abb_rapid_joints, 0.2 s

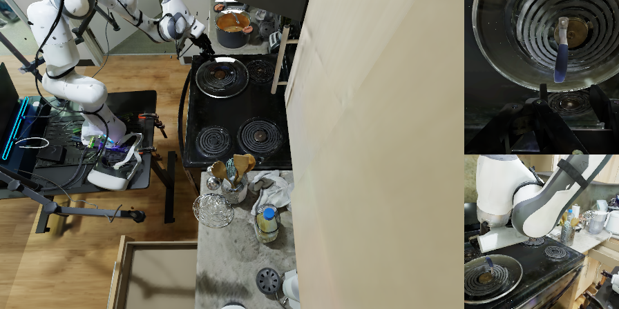R joints 67 19 -35 -126 -27 161 66, 547 328 158, 47 -5 -88, 10 99 -1, 48. Camera 572 -733 1117, 3 44 -90, 100 -9 -1
MoveAbsJ [67.4,18.9,-34.6,-126.3,-27.1,160.8,65.5], vmax, fine, tool0;
g_MoveTo 48.4;

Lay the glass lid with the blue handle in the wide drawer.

MoveAbsJ [63.6,24.9,-31.9,-123.7,-23.5,164.4,63.8], vmax, fine, tool0;
